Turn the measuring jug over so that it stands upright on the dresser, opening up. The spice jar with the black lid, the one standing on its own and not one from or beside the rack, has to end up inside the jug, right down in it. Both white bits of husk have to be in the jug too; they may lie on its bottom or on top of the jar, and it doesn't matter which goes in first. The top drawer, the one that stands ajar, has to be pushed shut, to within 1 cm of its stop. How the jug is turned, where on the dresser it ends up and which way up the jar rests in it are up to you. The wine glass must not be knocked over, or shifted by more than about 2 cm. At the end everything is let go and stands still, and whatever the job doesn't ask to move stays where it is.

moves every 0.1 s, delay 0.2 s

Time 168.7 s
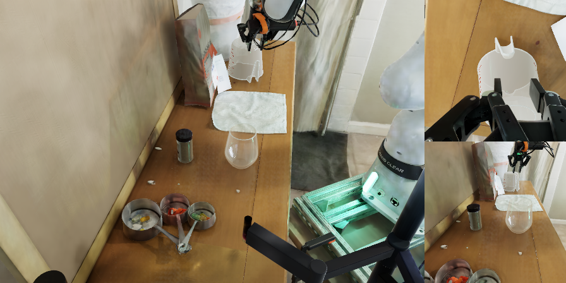C540 R537639534494594533401499485041e609521437

R509518487516493503508
R507522492514494503500
R505518498509496502500
R500520505505498502500
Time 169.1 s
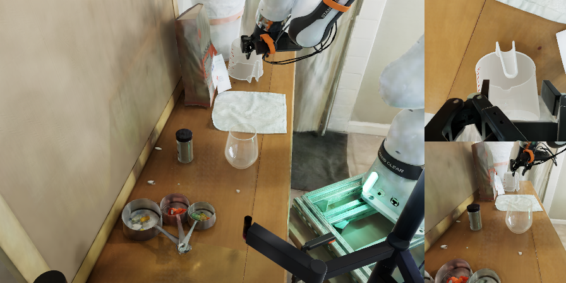C540 R539644529489586549403500478062e611521434

R495520511
R492519515
R492514515
R494513516
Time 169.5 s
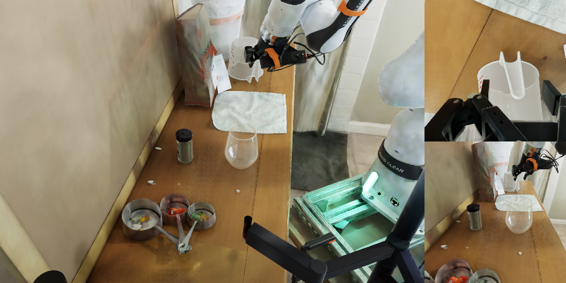C540 R541650528486584553403500476062e611522439

R496511516
R497510516
R498510516
R499510516502500498500
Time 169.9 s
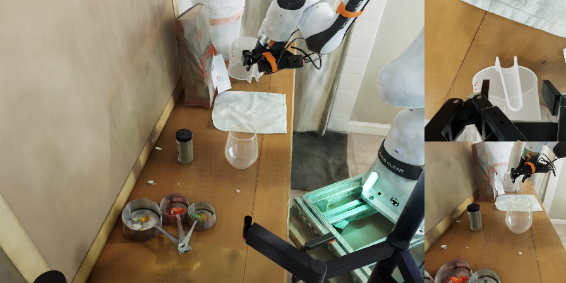C540 R539654529485584552403498475062e610524444

R499510516502500498500
R499509516503500498500
R499507514503500498500
R500504513503500498500
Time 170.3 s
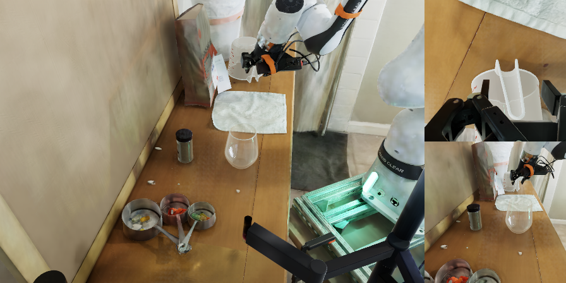C540 R539657530485584552403498475062e610525448

R500502512503499498500
R500500511503499498500
R501500511503500498500
R501500510503500498500
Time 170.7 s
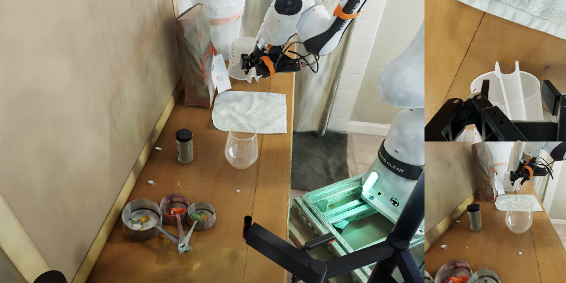C540 R539658531485584552403498475062e609526450

R500500508
R499500505
R498500502
hold
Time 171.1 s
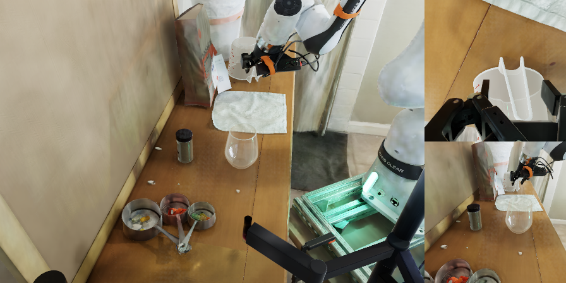C540 R539658534486583553403500475062e609526451

hold
hold
hold
hold
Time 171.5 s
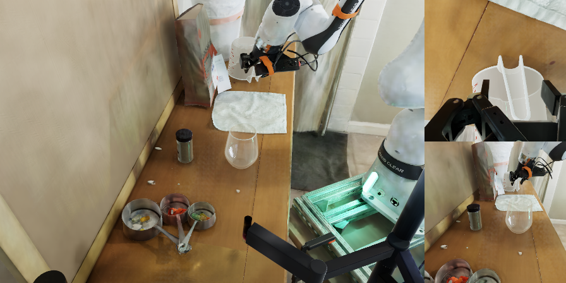C540 R539658534486583554403500475062e609526451

R501500499500500500460
R501500499500500500460
R501500499500500500460
R501500499500500500460
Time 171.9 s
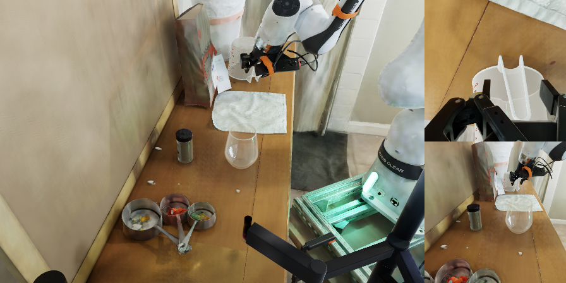C540 R539658534486583554403500475055e609526451

R501500499500500500460
R501500499500500500468
R501500499500500500477
R500500499500500500478
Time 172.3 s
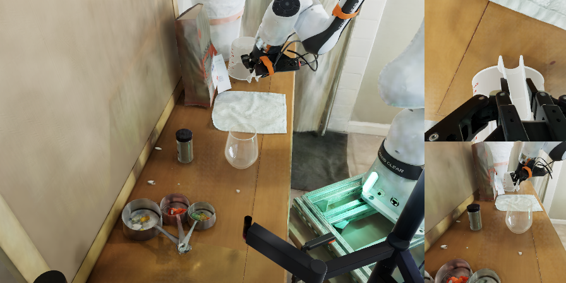C540 R539658534486583554403500475023e609526451

R501500499500500500478
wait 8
R500493499
R500486499
R501479499497500499490
R500472499495499499490
R500469499494497498490
